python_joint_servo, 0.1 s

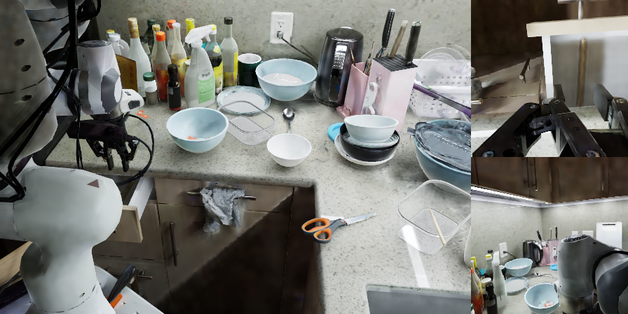R joints 28 5 9 -149 -2 154 15, 346 270 55, -2 -1 -100, -44 90 0, 34. Camera -208 -515 766, 65 47 -60, 58 -81 0
arm.servo_j([0.494, 0.085, 0.157, -2.600, -0.041, 2.695, 0.259])
arm.gripper.move(0.034)

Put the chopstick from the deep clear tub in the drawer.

arm.servo_j([0.418, -0.002, 0.132, -2.625, 0.004, 2.627, 0.116])
